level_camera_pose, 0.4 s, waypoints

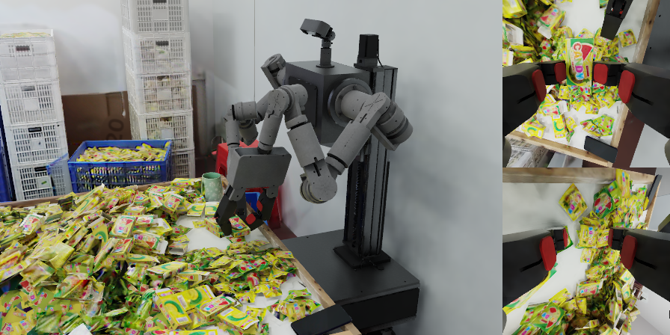R -39 826 1612, 8 80 -59, 10 -60 -79, 106. L -31 735 1450, -23 96 17, 89 14 43, 28. Camera 883, 0 34 94, 100 0 0
R490706653508580441510440421106 L492684612477596517589514543028

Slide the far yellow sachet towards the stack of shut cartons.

R479694657515578439518437424106 L492684612477596517589514543018
